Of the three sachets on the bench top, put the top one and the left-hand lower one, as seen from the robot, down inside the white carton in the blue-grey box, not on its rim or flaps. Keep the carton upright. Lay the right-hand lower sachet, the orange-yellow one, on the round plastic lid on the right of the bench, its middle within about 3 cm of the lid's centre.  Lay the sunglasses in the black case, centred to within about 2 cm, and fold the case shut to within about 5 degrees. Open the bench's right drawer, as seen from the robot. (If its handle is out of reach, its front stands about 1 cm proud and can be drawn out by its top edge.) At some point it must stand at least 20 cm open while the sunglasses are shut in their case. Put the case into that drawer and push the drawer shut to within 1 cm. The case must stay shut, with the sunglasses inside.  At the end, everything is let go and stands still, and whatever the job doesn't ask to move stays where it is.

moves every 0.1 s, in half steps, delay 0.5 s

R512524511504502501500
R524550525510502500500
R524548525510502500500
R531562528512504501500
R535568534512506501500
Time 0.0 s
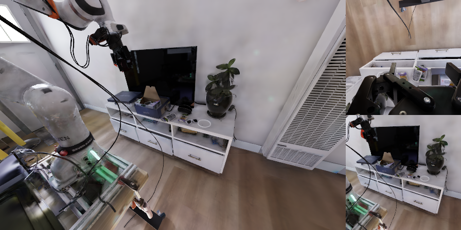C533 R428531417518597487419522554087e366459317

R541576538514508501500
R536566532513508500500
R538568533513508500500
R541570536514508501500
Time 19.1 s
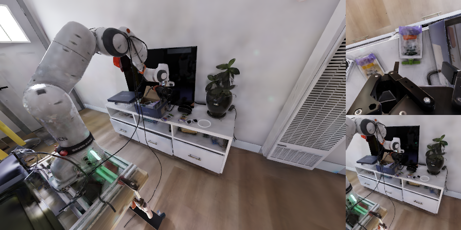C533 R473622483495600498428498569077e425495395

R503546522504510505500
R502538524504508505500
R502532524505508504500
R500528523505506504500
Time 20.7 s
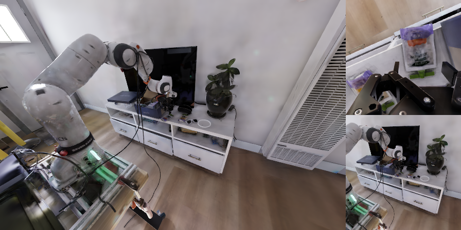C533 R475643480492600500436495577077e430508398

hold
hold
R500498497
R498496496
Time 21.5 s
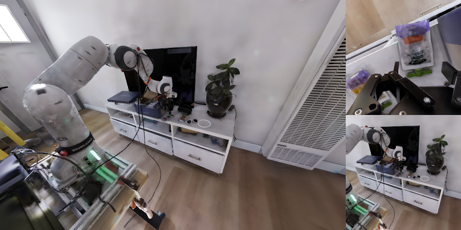C533 R474644483491600501438494578077e430510400

R498496496
R498496496
R495518494498500503500
R492542494495500506500
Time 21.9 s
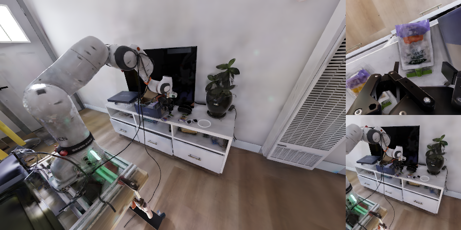C533 R475644483491600501437493578077e430511400

R492540494495500506500
R495552496496500505500
R497554500498500506500
R498554503
R501544506499500504500
R501538506498500503500
R501532506
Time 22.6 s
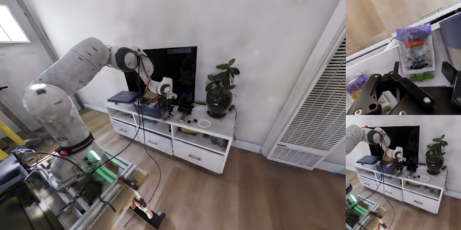C533 R473647482489599499437494577077e430512400

R501528506498500503500
R500526507
R500526507
R500526507499498504500
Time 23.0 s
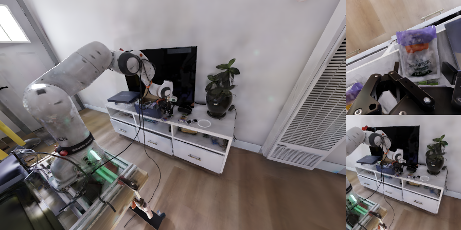C533 R472654481487599498437494577077e431517401

R498524506
R498520506
R500516507
R500514507
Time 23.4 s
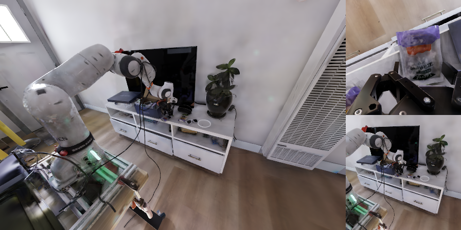C533 R472657481486599497437494577077e432520402

R498510506
R498508506
R498508506
R498508506
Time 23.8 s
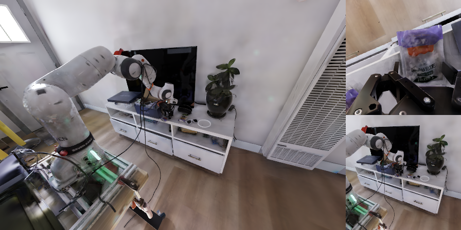C533 R472659480486599496436494577077e432522402

R498508506
R499506504
R500504503
hold
hold
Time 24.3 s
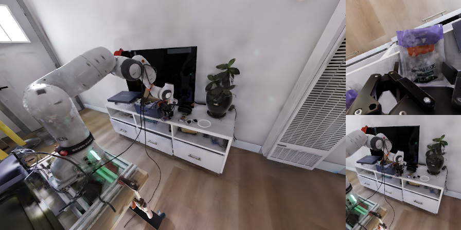C533 R472660481485599496436493577077e432523402

hold
hold
hold
R500500497498500499460
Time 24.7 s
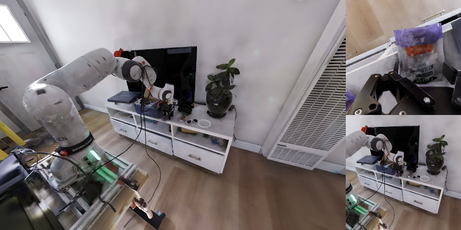C533 R472661482485599497437493577077e432525402

R500500497498500499460
R500500497498500499460
R500500497498500499460
R500502497498500499460
R500502497498500499460
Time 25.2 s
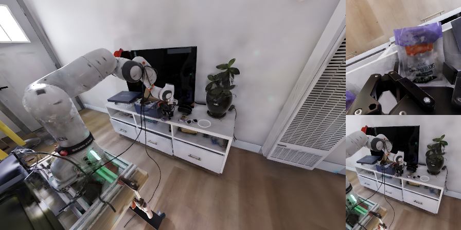C533 R472661482484599497437492577076e432525402

R500502497498500499460
R500502497498500499460
hold
hold
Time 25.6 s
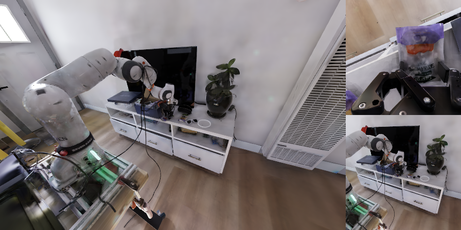C533 R472660482484599497437493577060e432525402

hold
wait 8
R501474496501504498490
R502448497502508497490
R506410495503512492490
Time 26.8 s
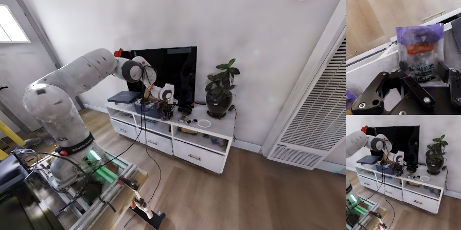C533 R472660482485599496436493577060e432525402

R508374496504516491490
R510338497507522488490
R506318495509526484490
R502356491508520489490
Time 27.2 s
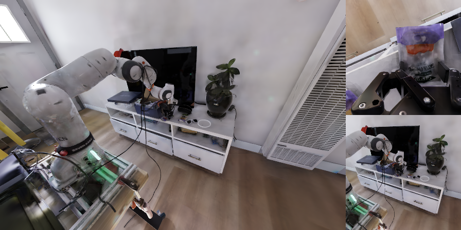C533 R472660482485599496437493578060e432524402

R494354488510522487490
R492352487510526487490
R477342500512536481490
R460330513513542480490
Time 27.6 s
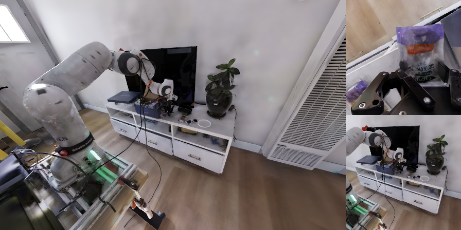C533 R474648482488599497444496582060e430515401

R436356525513540480490
R422388531513536480490
R418420533512532481490
R440450523511522486490
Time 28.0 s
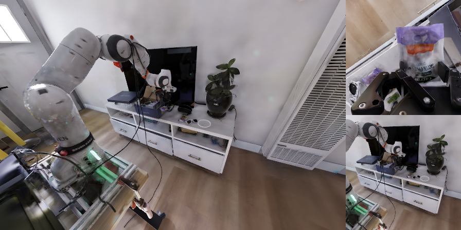C533 R475629482495600499453498588060e425499397

R445466526510520487490
R446474532510520487490
R436476542511522486490
R444476538511518488490
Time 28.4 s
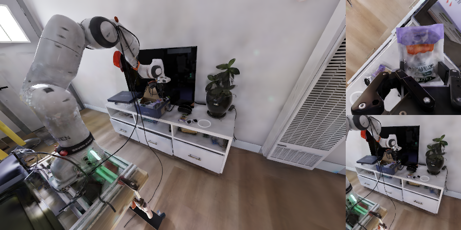C533 R467610487505600502472499596060e415487395

R438478543511518488490
R438478546511520488490
R433480553512522487490
R445482546511516488490
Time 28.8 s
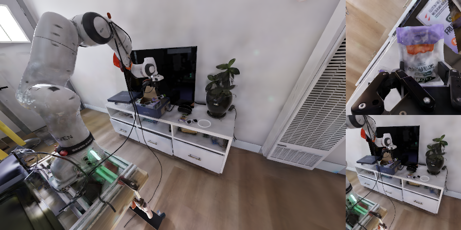C533 R457608491512599502483500599060e407484396

R442484551510516490490
R441486556510518490490
R438488563510520487490
R450490557508516489490
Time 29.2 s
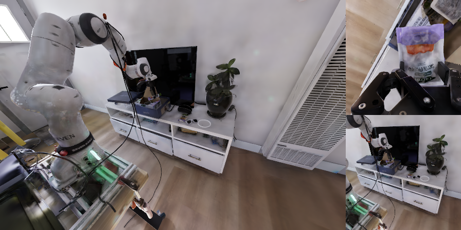C533 R446607497518598502494499600060e401483398

R446500559507516490490
R446510559506518489490
R447516560506520489490
R461540556503514492490
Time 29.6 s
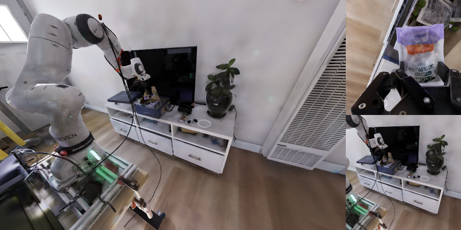C533 R435606502523597503503496600060e394484400

R476562549504510495490
R497576540502504497490
R509578534
R512558534
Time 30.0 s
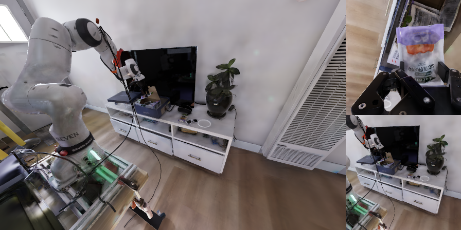C533 R426607508529596504512493599060e388487403

R506546539507498500490
R500534540509498502490
R498526539509498502490
R498522536509498502490
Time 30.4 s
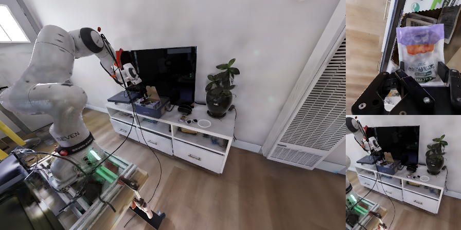C533 R421616511532595501517493598060e385494408

R496518535508498503490
R496516535508498503490
R496512532508498503490
R496510532508498503490
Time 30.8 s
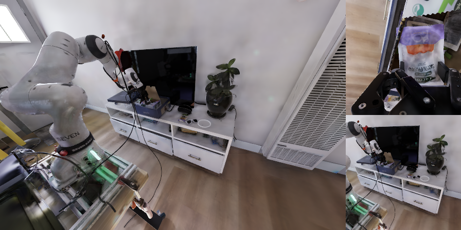C533 R421625512533594500518494598060e384501412

R494510531508498503490
R494508531509498504490
R494506531509498504490
R496504529509498504490
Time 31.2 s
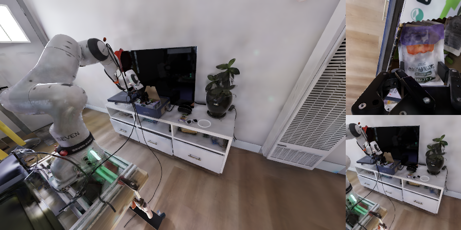C533 R421629513533594500518494598059e384504413

R494500528508498503490
R495498526508498503490
R495496526508498503490
R495496526508496503490
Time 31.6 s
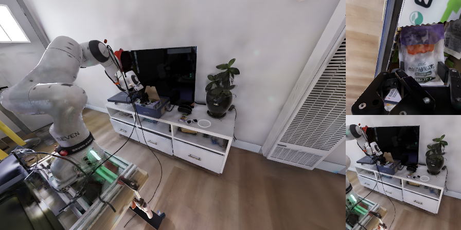C533 R421631513534594500518494598059e384505414

R495496526508496503490
R496496522506498505490
R498498513
R500500507
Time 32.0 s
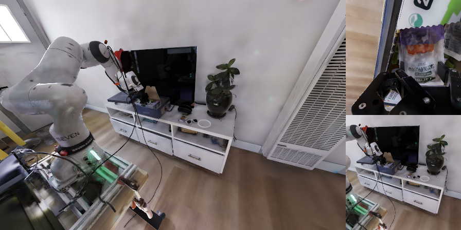C533 R421632514534594500518493598059e384506414

hold
hold
hold
hold
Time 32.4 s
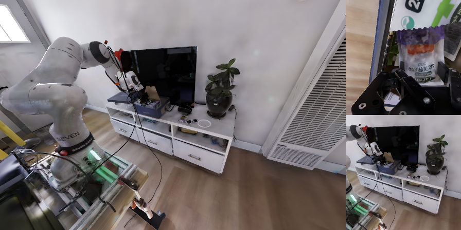C533 R420631516533594503517491598059e384507414

R496500499
hold
hold
hold
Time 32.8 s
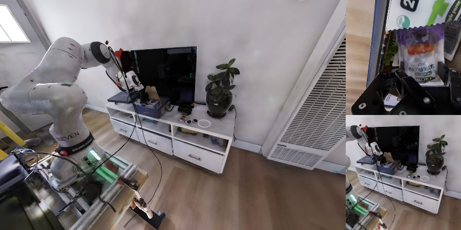C533 R421631517532595504518490598059e385507414

hold
hold
R501500498498500499516
R501502498498500499516
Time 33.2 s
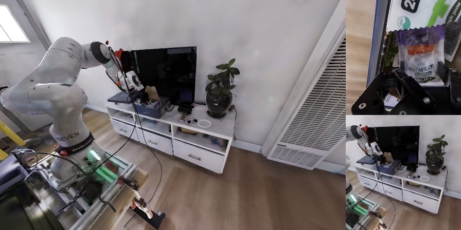C533 R420631517532595504517490598059e385507414

R501502498498500499516
R501502498498500499511
hold
R500502497
R500502497
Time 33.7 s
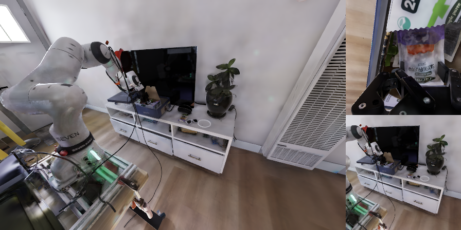C533 R420631517531595504517490598062e385507414

hold
hold
hold
hold
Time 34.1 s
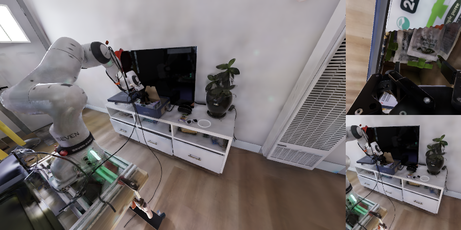C533 R420631517531595504517490598075e385507414

hold
R501468496
R501440496
R514400485501494498500
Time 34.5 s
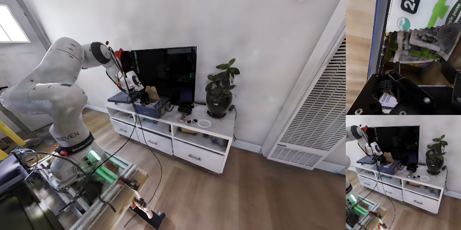C533 R420631517531595504517490598075e385507415

R526366472500488497500
R550386450498478499500
R565418429497472498500
R577456417497466498500
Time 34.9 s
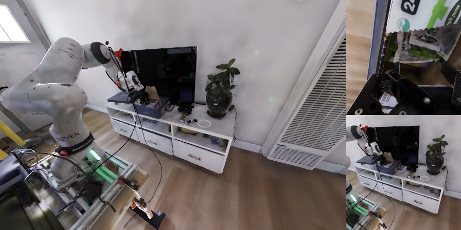C533 R420631517532595504517491598075e385506414

R582484417500462497500
R580496420501460496500
R576496425502460497500
R571494428502460497500
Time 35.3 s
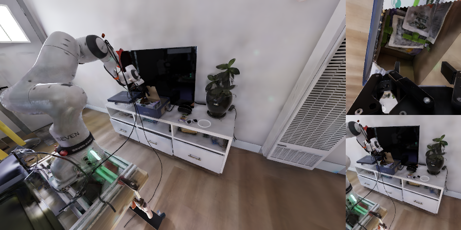C533 R425616518533594506511490599075e386499411

R568490429504458498500
R567488430504458498500
R566488432503458500500
R563488432503458500500
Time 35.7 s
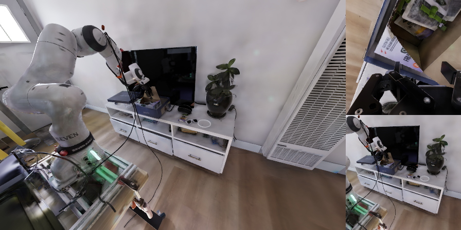C533 R439614509534594509494492600075e392492406

R561486436503458500500
R560490437504458498500
R558494439504458498500
R556496442504458498500
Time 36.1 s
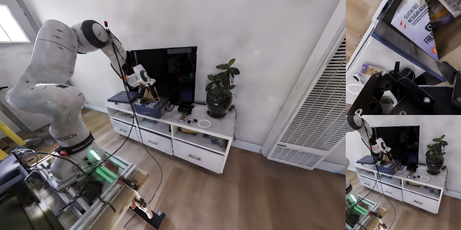C533 R453615502534593515476494597075e398488403

R554504445503458500500
R556510449503458500500
R556516452503456500500
R534512468504468501500
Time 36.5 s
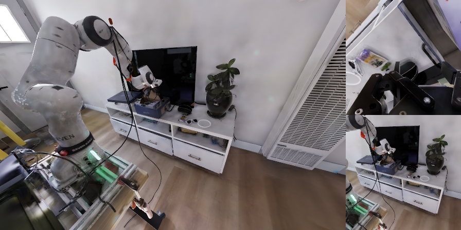C533 R466616494532593520458495591075e407487398

R534522475506468499500
R534532481506466499500
R543542482506462499500
R540536490506470499500
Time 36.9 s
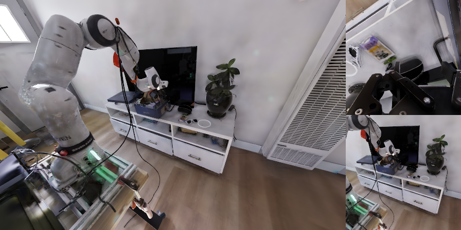C533 R478618486529593524442497582075e416487394

R552540491506470499500
R554542495506468499500
R558548496504464498500
R550538497504470498500
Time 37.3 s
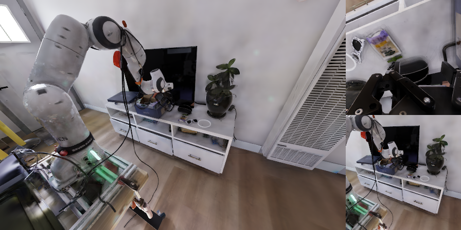C533 R486622479525593526431498572075e425489389

R551542496504472498505
R547538498504472498505
R544536498503472500500
R541532498501474498500
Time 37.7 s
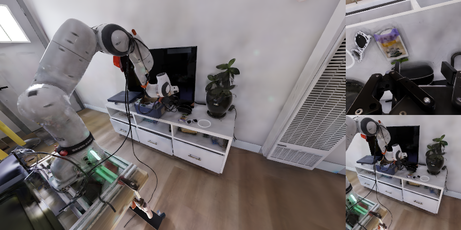C533 R494629475521594528421499562075e435495385

R534524501501478498500
R526518505504482498500
R518512509504486498500
R513508510504486498500
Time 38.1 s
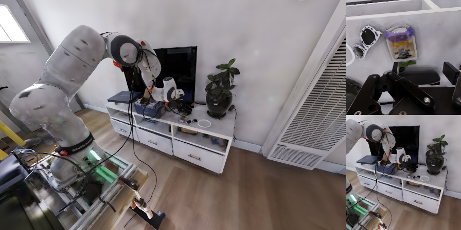C533 R503636472518594531414499551081e444503381

R511506508501488498500
R510504507501488498500
R511504506503490500500
R511504506503490500500
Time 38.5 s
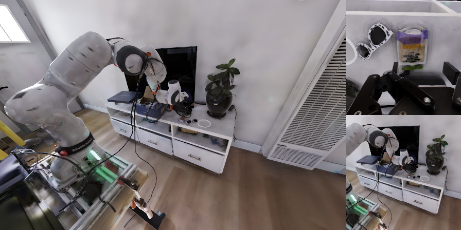C533 R509640470515594532410500543080e449509377

R508500506503492500500
R502498507504492498500
R497494510504494498500
R494492511504496498500
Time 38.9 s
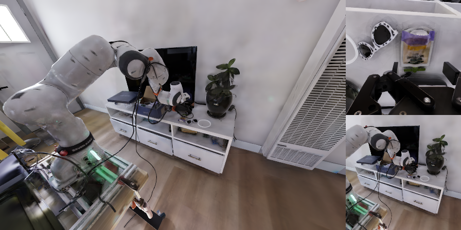C533 R511643469514594532408500539080e451512376

R493490512
R494490511
R496490509
R496494505
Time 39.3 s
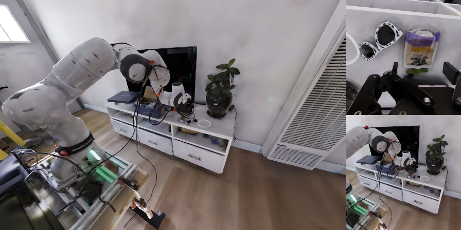C533 R513644469513594532407500537080e452514375

hold
hold
hold
hold
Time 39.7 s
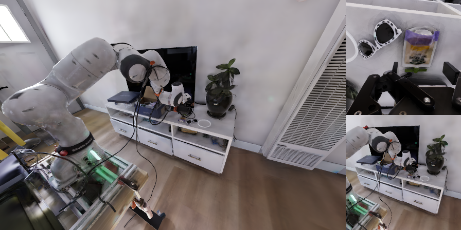C533 R513643470513594533407500536080e452515374

hold
hold
hold
hold
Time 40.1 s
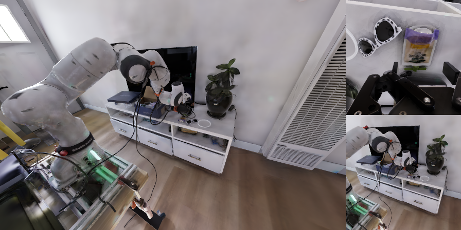C533 R513643470513593533406500535080e453515374

hold
hold
R502498497
R502498497
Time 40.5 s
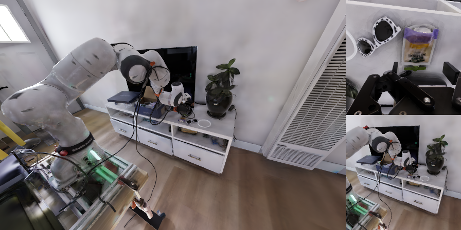C533 R512643470513593534407500536080e453515374

R503520502501500498500
R504542508504500498500
R504542508
R505554514
R510554517505500496500
R514550521505500494500
R516542522505500494500
R517538520504500495500
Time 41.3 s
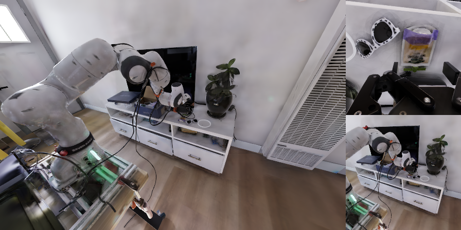C533 R512645470513593535407499536080e453516374

R517532520
R518530519
R517526518
R515526516502500494500
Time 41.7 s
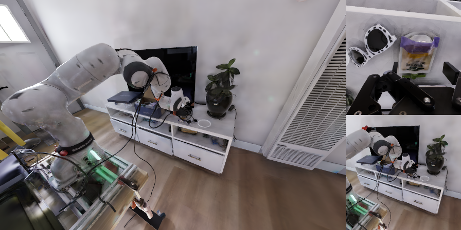C533 R511651470513592537407498536080e454521375

R515526516502498494500
R514524515
R514522515
R515518514
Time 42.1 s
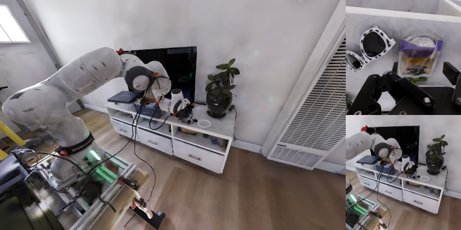C533 R511655471513591538407498537080e454524376

R513514512
R513512512501498496460
R513512510501498496460
R513510510499498494460
